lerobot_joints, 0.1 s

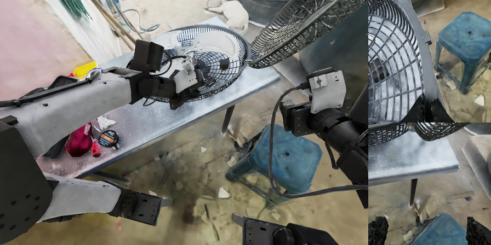R joints -1 57 41 -19 -11 -20, 325 -203 188, 80 17 -58, 33 -93 17, 69. L joints -9 89 56 -19 39 49, 357 62 139, 36 -70 -61, -93 -35 -14, 7. Camera 57 -2 557, 42 18 -89, 20 -97 -10
{"right_j1.pos": -0.7, "right_j2.pos": 57.0, "right_j3.pos": 40.8, "right_j4.pos": -19.4, "right_j5.pos": -10.8, "right_j6.pos": -20.0, "right_grip.pos": 74, "left_j1.pos": -9.0, "left_j2.pos": 89.3, "left_j3.pos": 56.4, "left_j4.pos": -19.2, "left_j5.pos": 39.1, "left_j6.pos": 49.4, "left_grip.pos": 7}

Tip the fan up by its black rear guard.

{"right_j1.pos": 4.6, "right_j2.pos": 57.3, "right_j3.pos": 36.2, "right_j4.pos": -5.0, "right_j5.pos": -7.0, "right_j6.pos": -18.4, "right_grip.pos": 73, "left_j1.pos": -10.4, "left_j2.pos": 86.1, "left_j3.pos": 63.7, "left_j4.pos": -24.5, "left_j5.pos": 36.8, "left_j6.pos": 41.6, "left_grip.pos": 0}
